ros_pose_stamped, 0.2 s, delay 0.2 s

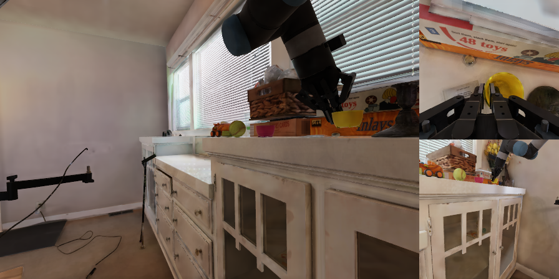R 757 -278 50, 41 -19 -89, -12 -98 15, 8. Camera 233 -449 14, 65 76 -3, 76 -65 -3
pose: {position: {x: 0.7569, y: -0.2783, z: 0.0503}, orientation: {x: 0.972, y: -0.043, z: 0.212, w: 0.087}}
gripper: {position: 0.0075}

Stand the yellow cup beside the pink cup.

pose: {position: {x: 0.7534, y: -0.1837, z: 0.0725}, orientation: {x: 0.972, y: -0.043, z: 0.212, w: 0.087}}
gripper: {position: 0.0002}
